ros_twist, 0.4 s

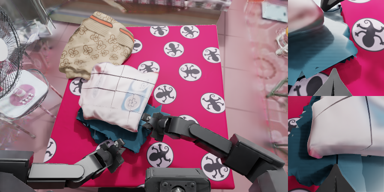R 338 55 71, 23 71 -66, 96 -27 4, 0. L 238 143 54, 47 -53 -71, -75 -66 -1, 0. Camera 85 44 849, 46 2 -89, 3 -100 -1

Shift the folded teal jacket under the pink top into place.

right_twist: {linear: {x: -0.001, y: 0.001, z: 0.001}, angular: {x: 0.02, y: 0.00, z: 0.01}}
right_gripper: {position: 0.000}
left_twist: {linear: {x: 0.000, y: 0.000, z: 0.000}, angular: {x: 0.00, y: 0.00, z: 0.00}}
left_gripper: {position: 0.000}
